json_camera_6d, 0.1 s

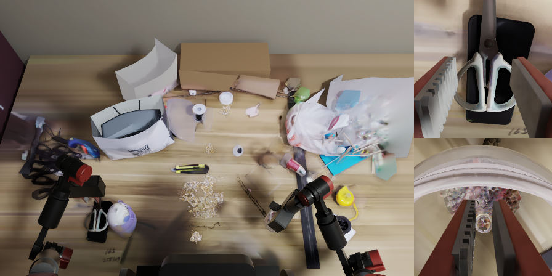R 263 295 1256, -9 41 91, 62 -69 37, 10. L -438 233 1281, 0 54 84, 100 -3 1, 33. Camera 1328, -1 -48 -88
{"right": {"position": [0.263, 0.295, 1.256], "rotation": [-0.778, -0.598, 0.194, 0.622, -0.690, 0.371], "gripper": 0.010}, "left": {"position": [-0.438, 0.233, 1.281], "rotation": [-0.029, -0.840, 0.541, 1.000, -0.026, 0.014], "gripper": 0.033}}

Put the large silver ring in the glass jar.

{"right": {"position": [0.262, 0.303, 1.271], "rotation": [-0.778, -0.597, 0.196, 0.623, -0.689, 0.370], "gripper": 0.007}, "left": {"position": [-0.438, 0.233, 1.281], "rotation": [-0.029, -0.840, 0.542, 1.000, -0.025, 0.014], "gripper": 0.034}}
